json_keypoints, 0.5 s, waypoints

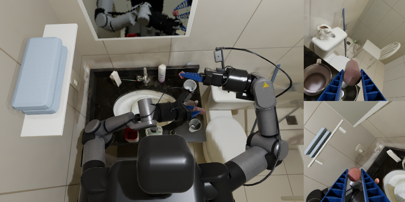R 407 -133 452, 25 96 -8, 61 -22 -76, 25. L 334 -221 213, 21 -88 -43, -78 -41 47, 33. Camera 40 -3 1106, 37 0 -93, -4 -100 -2
{"right": {"points": [376.9, -248.8, 461.9, 393.7, -128.1, 469.7, 421.2, -138.2, 435.2]}, "left": {"points": [309.0, -115.4, 265.2, 313.2, -231.6, 225.5, 354.2, -209.8, 201.0]}}

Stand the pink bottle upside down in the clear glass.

{"right": {"points": [340.0, -177.7, 529.4, 354.7, -61.2, 502.6, 372.1, -67.0, 494.5]}, "left": {"points": [285.2, -154.2, 283.9, 289.6, -239.1, 198.6, 308.0, -232.1, 194.9]}}
